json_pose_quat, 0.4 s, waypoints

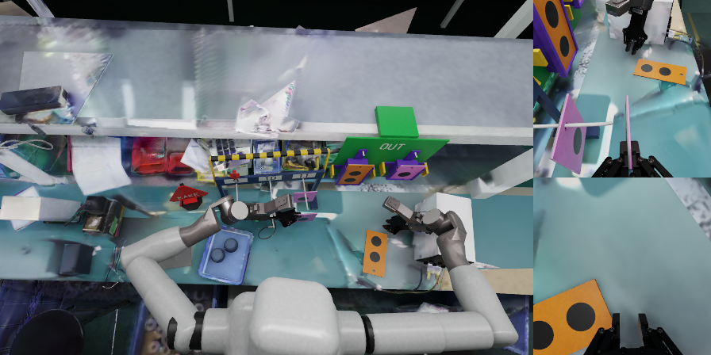R 373 -469 62, 20 27 -94, 81 -59 0, 21. L 357 -73 226, 10 -86 -50, -99 -11 -2, 4. Camera 77 54 1222, 39 -1 -92, 2 -100 2
{"right": {"position": [0.373, -0.469, 0.062], "rotation": [0.076, -0.879, -0.445, -0.154], "gripper": 0.021}, "left": {"position": [0.357, -0.073, 0.226], "rotation": [0.327, 0.642, -0.583, 0.375], "gripper": 0.004}}

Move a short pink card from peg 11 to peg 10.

{"right": {"gripper": 0.022}, "left": {"position": [0.339, 0.036, 0.227], "rotation": [0.326, 0.639, -0.583, 0.382], "gripper": 0.000}}
